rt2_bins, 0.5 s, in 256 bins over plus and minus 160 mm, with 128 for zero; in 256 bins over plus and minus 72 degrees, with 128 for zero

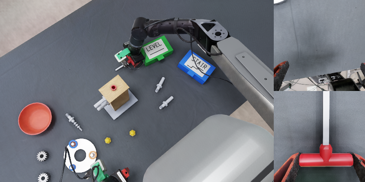R 560 -184 15, 3 22 -97, 99 -11 1, 63. L 193 182 112, 6 -22 -97, -7 -97 22, 100. Camera 222 61 919, 21 -17 -96, -63 -77 0

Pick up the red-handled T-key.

0 127 129 162 128 128 128 133 128 128 128 128 128 128 0
